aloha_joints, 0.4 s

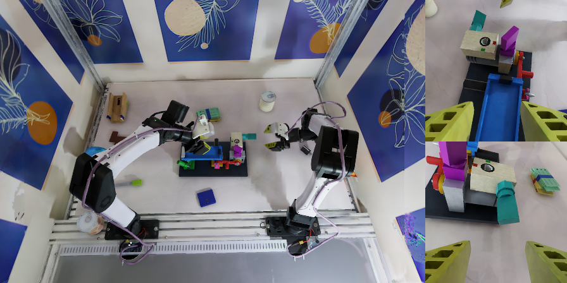R joints -13 107 67 -55 -61 -111, 337 -237 98, 17 86 -48, 97 -6 23, 51. L joints -33 91 70 -35 33 39, 285 14 169, 10 -71 -70, -99 -15 2, 44. Camera -169 -15 949, 51 1 -86, -2 -100 -2
[-0.573, 1.587, 1.225, -0.607, 0.573, 0.677, 0.48, -0.234, 1.864, 1.166, -0.953, -1.068, -1.930, 0.55]

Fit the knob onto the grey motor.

[-0.412, 1.366, 0.993, -0.589, 0.565, 0.670, 0.48, -0.235, 1.897, 1.304, -1.102, -0.869, -1.810, 0.55]
